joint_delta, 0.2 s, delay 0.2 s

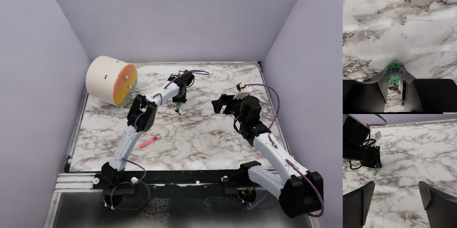R joints 13 55 32 8 -4 13, 325 -208 206, 92 28 -28, 22 -95 -24, 89. L joints -38 146 126 -48 -12 -29, 451 -12 17, 42 -5 -91, -10 -99 1, 21. Camera -173 44 954, 50 -1 -87, -2 -100 0

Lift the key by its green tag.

L500502551440499501495
